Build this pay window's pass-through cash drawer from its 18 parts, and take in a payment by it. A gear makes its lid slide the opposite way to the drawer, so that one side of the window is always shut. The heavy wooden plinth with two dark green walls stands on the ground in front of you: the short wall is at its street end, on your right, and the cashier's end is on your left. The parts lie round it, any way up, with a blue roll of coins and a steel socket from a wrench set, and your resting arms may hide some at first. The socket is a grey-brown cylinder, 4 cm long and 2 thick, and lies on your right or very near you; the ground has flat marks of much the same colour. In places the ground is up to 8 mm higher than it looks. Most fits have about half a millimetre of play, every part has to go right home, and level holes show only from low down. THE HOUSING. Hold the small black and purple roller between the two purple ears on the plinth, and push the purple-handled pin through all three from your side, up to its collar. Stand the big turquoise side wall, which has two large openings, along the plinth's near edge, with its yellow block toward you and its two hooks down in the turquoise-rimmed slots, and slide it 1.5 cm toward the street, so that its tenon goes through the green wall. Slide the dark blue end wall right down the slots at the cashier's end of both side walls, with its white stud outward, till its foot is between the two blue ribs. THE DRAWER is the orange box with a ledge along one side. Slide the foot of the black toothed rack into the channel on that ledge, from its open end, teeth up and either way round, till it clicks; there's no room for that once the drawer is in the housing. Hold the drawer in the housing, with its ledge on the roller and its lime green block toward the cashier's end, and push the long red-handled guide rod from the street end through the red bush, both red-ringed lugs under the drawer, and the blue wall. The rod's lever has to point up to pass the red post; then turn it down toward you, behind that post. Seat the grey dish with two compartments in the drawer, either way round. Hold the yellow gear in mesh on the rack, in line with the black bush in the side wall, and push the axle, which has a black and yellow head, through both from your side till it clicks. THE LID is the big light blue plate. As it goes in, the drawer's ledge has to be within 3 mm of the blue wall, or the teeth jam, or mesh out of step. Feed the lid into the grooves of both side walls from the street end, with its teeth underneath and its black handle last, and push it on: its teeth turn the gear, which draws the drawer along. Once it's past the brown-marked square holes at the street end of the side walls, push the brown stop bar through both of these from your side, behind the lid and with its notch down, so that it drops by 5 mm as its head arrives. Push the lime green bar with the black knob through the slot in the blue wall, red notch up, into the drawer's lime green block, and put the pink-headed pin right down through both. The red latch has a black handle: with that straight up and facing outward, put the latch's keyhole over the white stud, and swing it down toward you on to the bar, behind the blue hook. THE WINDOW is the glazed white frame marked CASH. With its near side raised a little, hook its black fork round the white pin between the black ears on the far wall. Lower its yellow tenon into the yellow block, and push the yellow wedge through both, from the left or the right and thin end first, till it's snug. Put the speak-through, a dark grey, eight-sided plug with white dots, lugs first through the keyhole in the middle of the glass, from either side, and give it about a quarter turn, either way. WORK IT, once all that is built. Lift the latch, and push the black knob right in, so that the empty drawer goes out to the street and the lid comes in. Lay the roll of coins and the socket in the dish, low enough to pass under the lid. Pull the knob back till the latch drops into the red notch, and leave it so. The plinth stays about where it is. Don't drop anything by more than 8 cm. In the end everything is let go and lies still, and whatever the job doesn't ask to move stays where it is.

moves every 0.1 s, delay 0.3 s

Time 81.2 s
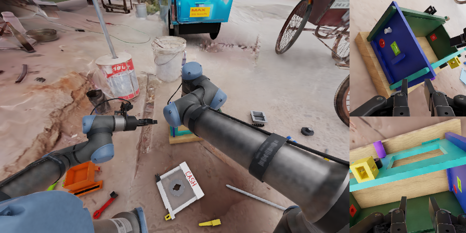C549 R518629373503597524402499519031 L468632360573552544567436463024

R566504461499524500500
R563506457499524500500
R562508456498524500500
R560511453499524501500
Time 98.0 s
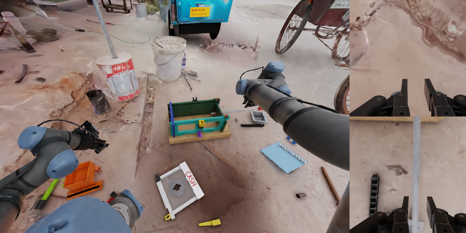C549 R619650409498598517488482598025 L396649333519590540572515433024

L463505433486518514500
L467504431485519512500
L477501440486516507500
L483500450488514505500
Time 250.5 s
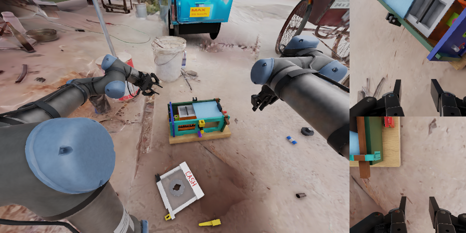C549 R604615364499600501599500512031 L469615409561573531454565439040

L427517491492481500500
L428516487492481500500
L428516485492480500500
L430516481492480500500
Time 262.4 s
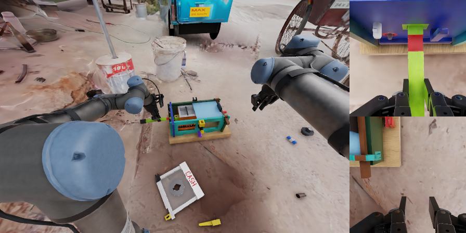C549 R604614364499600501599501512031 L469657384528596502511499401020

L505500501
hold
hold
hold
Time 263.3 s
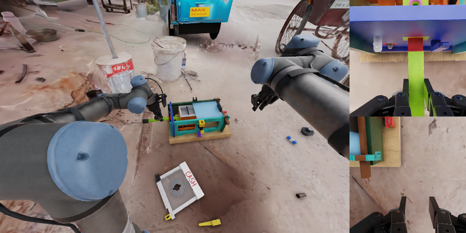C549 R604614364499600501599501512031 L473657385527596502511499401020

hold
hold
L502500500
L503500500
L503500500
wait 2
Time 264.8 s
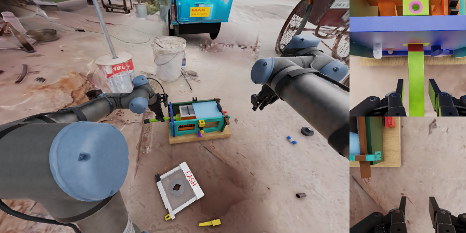C549 R604614364499600501599501512031 L475657385527596502511499401034

R538513496501505500500 L491466500
R559520491501508501500 L488458500
R564523489501509501500 L489463499
R568524484501510501500 L493478499
R567524481501509500500 L497489500
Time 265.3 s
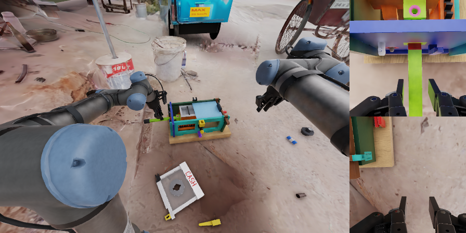C549 R613617363499600502600500508031 L473650385527596502511499401034

R566524476501509500500
R565524475501509500500
R563524471501509500500
R562523468501509500500
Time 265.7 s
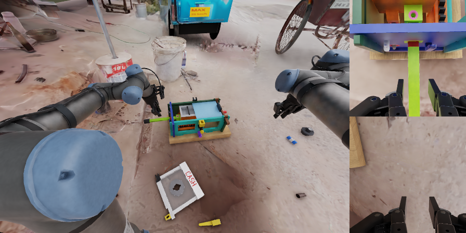C549 R637625357499600504600501496031 L471642385527596502511499401034

R560523464501509500500
R559523462502509500500
R557523458502509500500
R556523456501509500500
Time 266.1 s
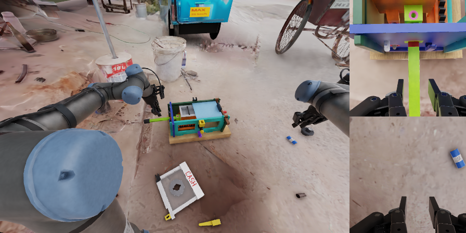C549 R661633346500600506599501484031 L471642385527596502511499401034

R553523453501509500500
R551523451501509500500
R547523448501509500500
R545522446501509500500
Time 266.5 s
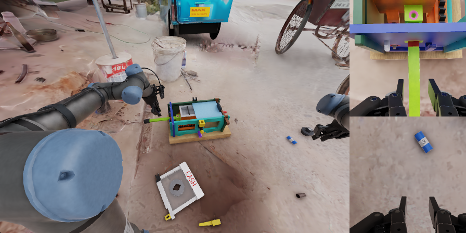C549 R682641331501600508596501473031 L471642385527596502511499401034

R542522444501509499500
R541522442501509499500
R537522440501509499500
R535522437501508500500
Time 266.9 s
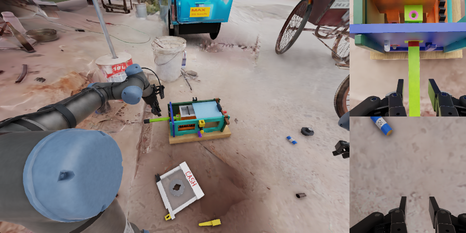C549 R702650310503599510592501461031 L471642385527596502511499401034

R531521436501508499500
R529522435501509499500
R524520436501509499500
R521520437500508500500
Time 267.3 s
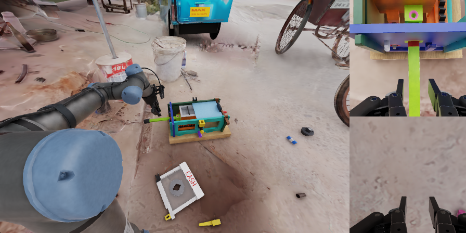C549 R713656290505599511588501452031 L471642385527596502511499401034

R515516449500506500500
R510513460500505500500
R504507480
R501504492
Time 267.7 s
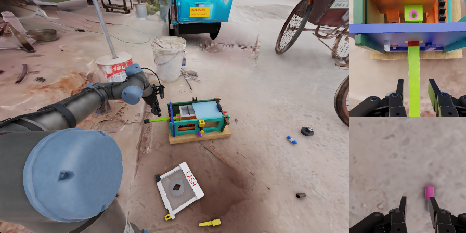C549 R723663267507599511582500443031 L471642385527596502511499401034

hold
hold
R499510501501501499500
R498519502501502499500
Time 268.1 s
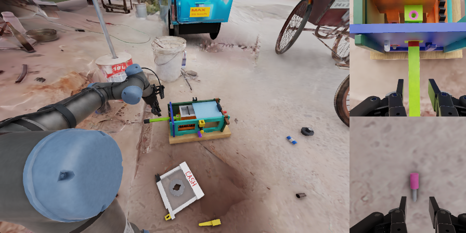C549 R724665260508599511580500440031 L471642385527596502511499401034

R497525502502503499500
R497525503502503499500
R499526503
R502527503
R503524503
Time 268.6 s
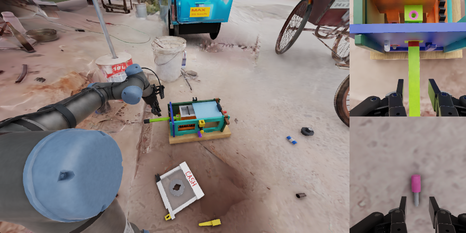C549 R724671260510599512579500438031 L471642385527596502511499401034

R502520502
R501514501
R500511501
R500506501
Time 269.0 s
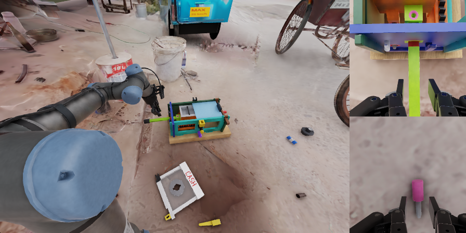C549 R724680261510599513578500437031 L471642385527596502511499401034

R500504501
R500501500499500500468
R500501500500500500468
R500500500500500500468
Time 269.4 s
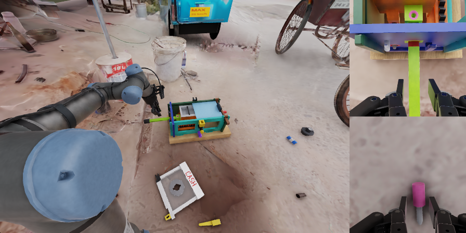C549 R724684262510599513578500437031 L471642385527596502511499401034

R501500500500500500483
R500500499499500500483
R500500500500500500483
hold
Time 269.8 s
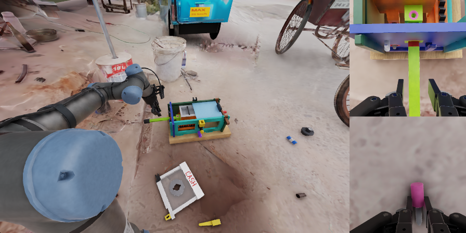C549 R724684262510599513578500437016 L471642385527596502511499401034

hold
hold
hold
R500480499 L509483502501498502500
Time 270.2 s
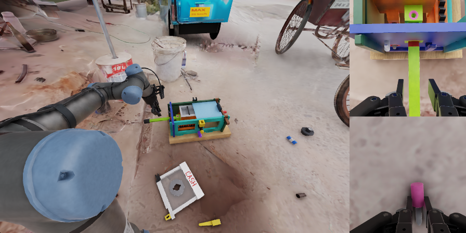C549 R724684262510599513578500437016 L471642385527596502511499401034

R500460500 L519466505503496504500
R492456524503496498490 L539454500502496505500
R482469549506493496490 L550455493500497504500
R471483567508490495490 L561468481495501501500
R468487567509491496490 L564481473493504499500
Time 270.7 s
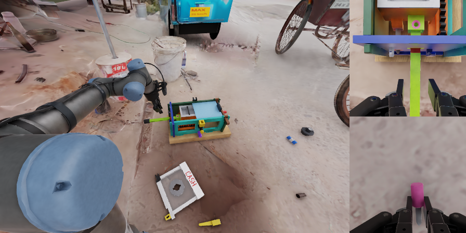C549 R724676262510599513578500438016 L475634386524597505514501401034

R463489566509490496490 L567492465490506498500
R460489565510490496490 L565493462490506499500
R455488562510489496490 L562493458489506500500
R453488560510489497490 L561492456489506500500
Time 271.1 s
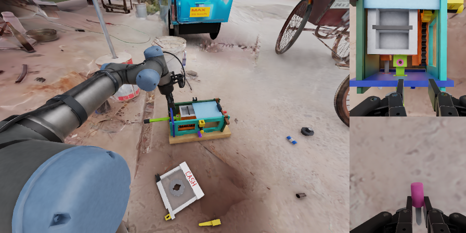C549 R714669284513596524585502447016 L497623379523597499512496401034

R449487557510489498490 L559491453489506501500
R447487554510489498490 L557491451490506501500
R443486550510489498490 L553490448490506502500
R441485547510488499490 L551490446490505502500
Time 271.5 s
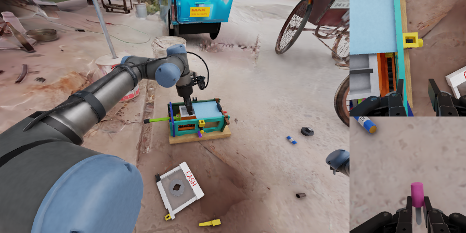C549 R697665307513592538591504459016 L520620363523596484505482402034

R438484543510488500490 L547490446490505502500
R436484540510488500490 L544490445490505503500
R433484536511488500490 L533492456492504503500
R432484532511487500490 L525494465494503502500
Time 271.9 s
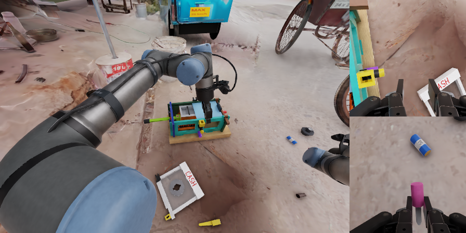C549 R676660325508586551596506474016 L539615344520593470498470405034

R430483527511487501490 L513498482497502501500
R429483523510487502490 L506500492
R427482517510486502490 L501502500
R426482513510486502490
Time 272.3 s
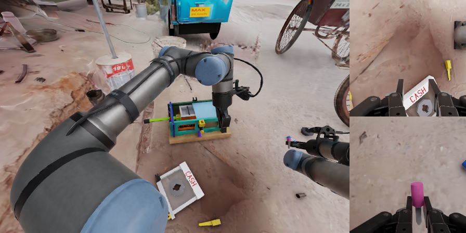C549 R652655338499578562599509490016 L550612329515591461495461408034

R425482507510486503490
R425482504510486504490
R425481498510485504490
R425481494510484504490
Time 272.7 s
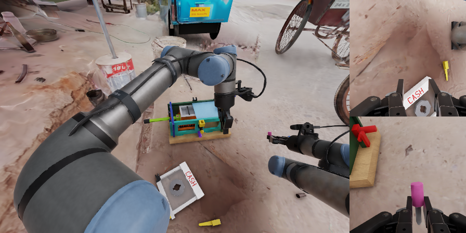C549 R625648343485570570599511509016 L551612328515591460494461408034

R426481486509484504490
R427481482509484505490
R429480476509484505490
R431481473509484506490
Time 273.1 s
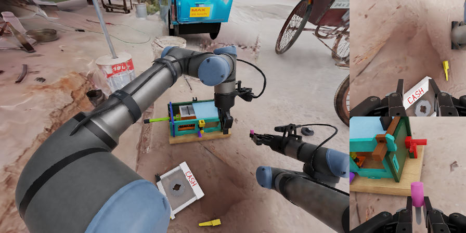C549 R597642342468559574595514529016 L551612328515590460494460408034

R434481466509483506490
R437482462508483506490
R450485465507485505490
R462488471505489504490
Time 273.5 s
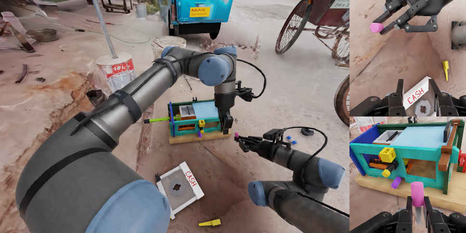C549 R572635333449548572585516550016 L551612328515590460494460408034

R481493485502494503490
R492497494
hold
hold
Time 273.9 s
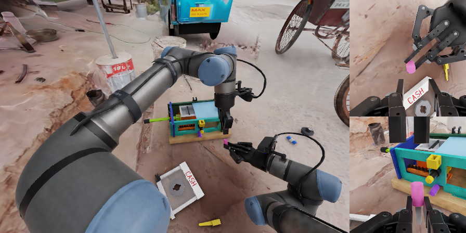C549 R555630321435539565575516565016 L551612328515590460494460408034

hold
hold
L501510494501499499500
L503520489502498497500
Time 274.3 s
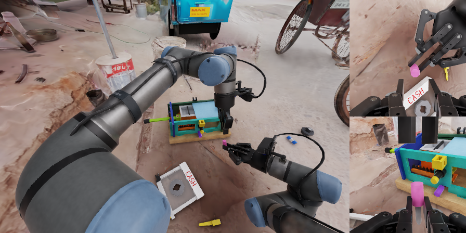C549 R554630320434539564574517566016 L551612328515590460494460408034

L503523487502498498500
L503518490
L503515492
L503515492
L502511494
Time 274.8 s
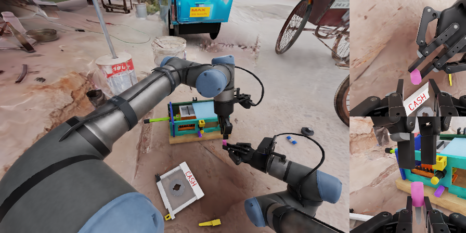C549 R554630320434539564574517566016 L552619325517591462495462407034

L501508495
L501503497
L501502498
L500500499500500500466
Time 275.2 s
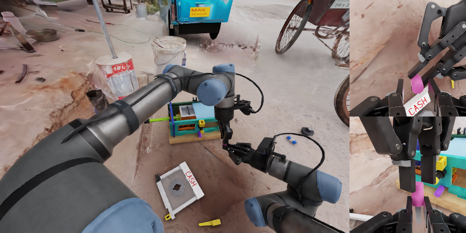C549 R554630320434539564574517566016 L553624323517591462495463407034

L499500499500500500466
L499499499500500500467
L499499499500500500483
L500500500500500500484
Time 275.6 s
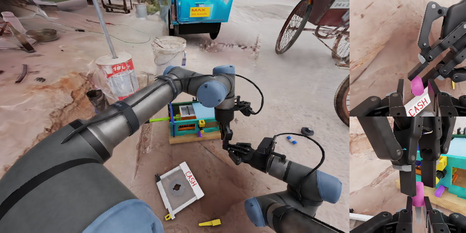C549 R554630320434539564574517566016 L554625323517591462495463407025

L500500500500500500484
R500499500500500500514 L500500500500500500484
R500499500500500500511
R500500500500500500511
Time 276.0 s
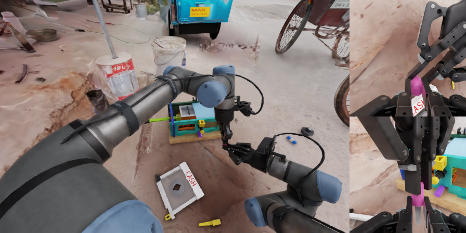C549 R554630320434539564574517566016 L554625322517591462495463407016

R500501500500500500505
hold
hold
hold
